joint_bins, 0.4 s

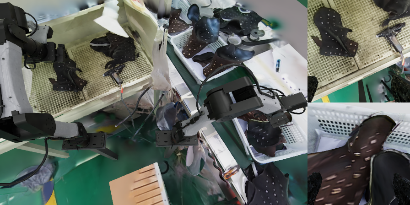R joints -81 106 70 -18 -8 -8, 91 -689 149, 21 -56 -80, -94 -33 -2, 94. L joints 12 77 98 -85 5 9, 273 272 368, 44 0 -90, 1 -100 0, 94. Camera -174 -110 880, 42 -1 -91, -4 -100 0

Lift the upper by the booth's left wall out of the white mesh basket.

128 129 129 127 128 128 255 128 128 128 128 128 128 255
